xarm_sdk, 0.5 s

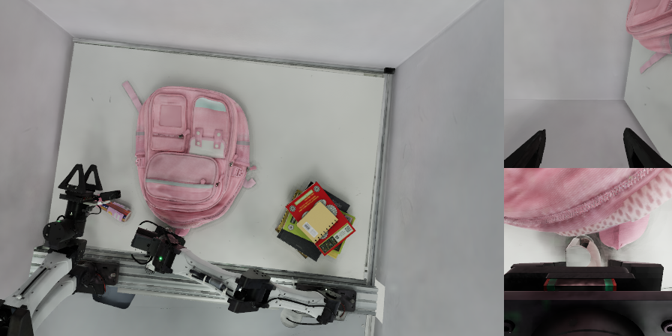R 136 153 20, -4 26 -97, -41 -89 -22, 48. L 344 361 207, 99 -10 3, 3 0 -100, 79. Camera 357 -126 1174, 4 1 -100, 10 -99 -1
right.set_servo_cartesian([136.2, 152.6, 19.5, -167.0, 8.0, -22.9])
right.set_gripper_position(428)
left.set_servo_cartesian([343.8, 361.0, 207.0, -88.2, 0.4, -95.5])
left.set_gripper_position(699)

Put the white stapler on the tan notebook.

right.set_servo_cartesian([137.3, 151.8, 18.8, -166.9, 7.6, -22.9])
right.set_gripper_position(315)
left.set_servo_cartesian([343.7, 360.9, 206.9, -88.1, 0.5, -95.5])
left.set_gripper_position(707)
